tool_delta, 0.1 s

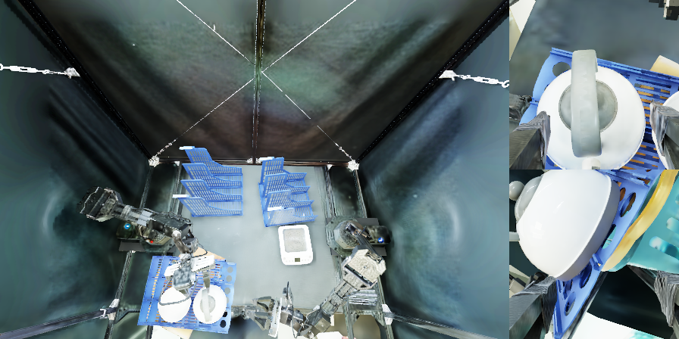R 10 954 -111, -95 7 31, 22 85 48, 53. L -165 807 -51, 19 58 -79, -97 0 -23, 56. Camera 1139, 2 90 44, 100 -2 0

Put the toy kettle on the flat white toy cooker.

R500500500500500500499 L487490526496504498499
